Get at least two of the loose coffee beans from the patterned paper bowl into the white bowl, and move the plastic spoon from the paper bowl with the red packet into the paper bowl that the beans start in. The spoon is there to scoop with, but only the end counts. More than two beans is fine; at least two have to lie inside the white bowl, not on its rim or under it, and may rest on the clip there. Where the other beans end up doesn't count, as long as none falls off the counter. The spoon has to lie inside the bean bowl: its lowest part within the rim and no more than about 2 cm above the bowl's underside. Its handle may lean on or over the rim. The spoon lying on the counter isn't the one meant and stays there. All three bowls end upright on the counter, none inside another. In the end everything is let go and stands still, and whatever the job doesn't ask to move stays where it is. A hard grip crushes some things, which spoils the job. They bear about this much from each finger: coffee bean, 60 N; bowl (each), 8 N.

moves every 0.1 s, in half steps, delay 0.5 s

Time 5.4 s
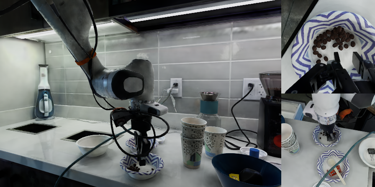C505 R499576392498600499476501597030e425443330

R503504499
R497502498
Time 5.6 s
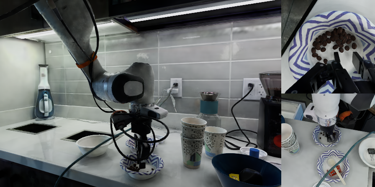C505 R499579392498600499477501597030e427444331

R492502495
R484502492
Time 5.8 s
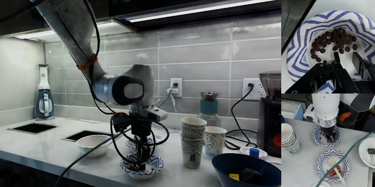C505 R499580392498600499477501597030e427444331

R481500488
R478500486
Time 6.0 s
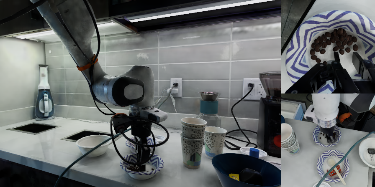C505 R499581392498600499477501597030e427444331

R478500486
R480500487
